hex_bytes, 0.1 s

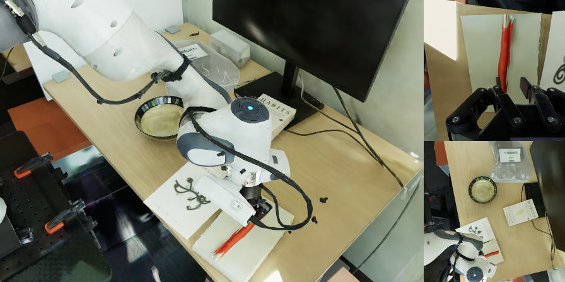R 79 767 474, 2 100 -2, -73 3 68, 39. Camera 861, 0 73 69, 100 0 0

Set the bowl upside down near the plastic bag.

7D58D17BE82B7EF7CF8C8
